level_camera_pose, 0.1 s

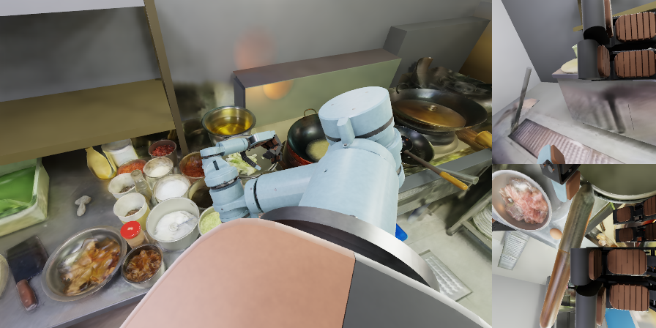R 81 639 676, 33 75 -58, -89 4 -46, 64, tips -74 -67 113, -88 -140 119, -67 -156 116, -14 -81 62, 6 -92 54. L -504 703 -210, -89 46 8, 13 9 99, 147, tips -81 47 121, -118 210 87, -92 222 82, -12 82 61, 8 92 53. Base. Head -62 43. Camera 855, 0 69 73, 100 0 0
R520660419533575442411504454064t500500500i500500500m500500500r500500500l500500500 L374676197411546508513509599147t500500500i500500500m500500500r500500500l500500500 B500500500 E500500

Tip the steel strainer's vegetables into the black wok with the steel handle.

R522662420528575439409499458066 E501500
